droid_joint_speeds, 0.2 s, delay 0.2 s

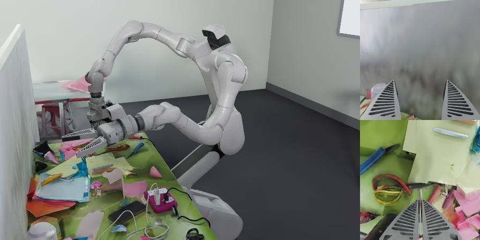R joints 50 -28 -154 -90 49 -13 46, 387 -236 72, 0 0 -100, 97 25 0, 5. L joints 55 2 -14 -116 -3 48 -1, 609 391 329, 98 19 -11, 20 -98 8, 119. Base. Camera 741 1530 821, -40 -85 -34, -91 42 0

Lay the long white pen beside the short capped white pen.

[0.06, 0.11, 0.05, 0.04, -0.31, 0.47, 0.12, 1.00, 0.00, 0.00, 0.00, 0.00, 0.00, 0.00, 0.00, 0.01, 0.000, 0.000, 0.00]
